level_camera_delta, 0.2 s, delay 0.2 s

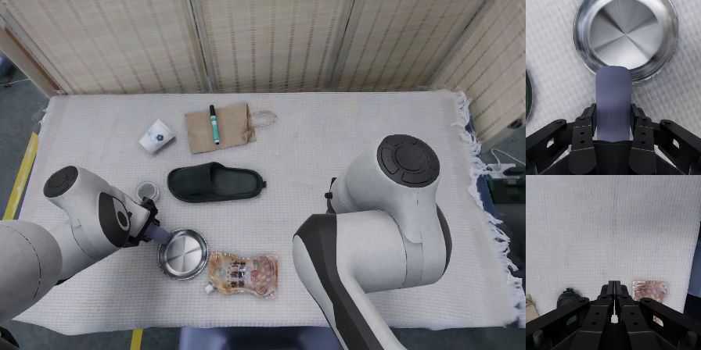R 143 651 157, -5 100 5, 0 5 -100, 1. L -304 866 171, 18 98 -8, -43 1 -90, 35. Camera 910, 0 93 36, 100 0 0

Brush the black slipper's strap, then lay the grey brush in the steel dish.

R454533534502501504499 L504438504503512499465
